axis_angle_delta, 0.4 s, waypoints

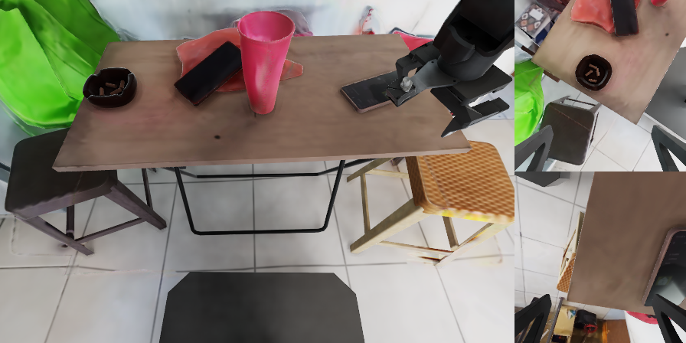R 504 -267 78, 8 -16 -98, 93 37 1, 99. L 539 413 229, 29 -41 -86, -82 -57 -1, 99. Base. Camera 218 21 361, 49 0 -87, 1 -100 1

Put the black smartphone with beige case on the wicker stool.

right position: 0.0 -0.1 0.0; rotation: 0.09 -0.54 -0.84 0.1
left position: 0.0 0.0 -0.1; rotation: 0.09 0.98 0.18 0.1
base: 2.1 0.2 0.0
